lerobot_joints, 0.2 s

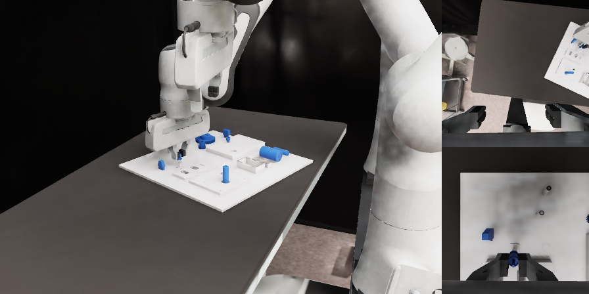R joints 9 31 6 -123 -6 154 89, 541 -101 48, 0 0 -100, -41 -91 0, 12. L joints 1 -38 0 -157 1 120 44, 335 261 316, 1 1 -100, 4 -100 -1, 78. Camera 75 988 530, 29 -89 -37, -95 -31 0
{"right_j1.pos": 9.2, "right_j2.pos": 31.4, "right_j3.pos": 5.5, "right_j4.pos": -123.3, "right_j5.pos": -6.2, "right_j6.pos": 154.3, "right_j7.pos": 88.7, "right_grip.pos": 15, "left_j1.pos": 1.1, "left_j2.pos": -38.0, "left_j3.pos": 0.4, "left_j4.pos": -157.4, "left_j5.pos": 0.8, "left_j6.pos": 119.9, "left_j7.pos": 44.0, "left_grip.pos": 100}

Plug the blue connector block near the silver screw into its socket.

{"right_j1.pos": 9.2, "right_j2.pos": 32.0, "right_j3.pos": 5.4, "right_j4.pos": -123.1, "right_j5.pos": -6.2, "right_j6.pos": 154.8, "right_j7.pos": 88.7, "right_grip.pos": 0, "left_j1.pos": 1.1, "left_j2.pos": -38.0, "left_j3.pos": 0.4, "left_j4.pos": -157.4, "left_j5.pos": 0.8, "left_j6.pos": 119.9, "left_j7.pos": 44.0, "left_grip.pos": 100}
